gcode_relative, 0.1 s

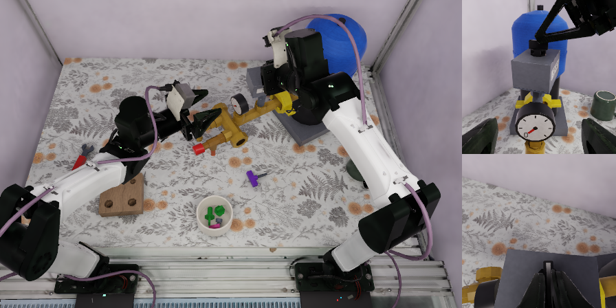R 418 -118 346, 77 30 -56, 37 -93 2, 6. L 342 22 308, 52 -85 1, -85 -52 1, 60. Camera -161 4 956, 49 -4 -87, -1 -100 4

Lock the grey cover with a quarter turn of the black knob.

T1 G91 G1 X-0.2 Y2.8 Z0.2 A0.2 B-0.1 C-0.4 S0.0
T2 G91 G1 X0.0 Y0.0 Z0.0 A0.0 B0.0 C0.0 S60.3
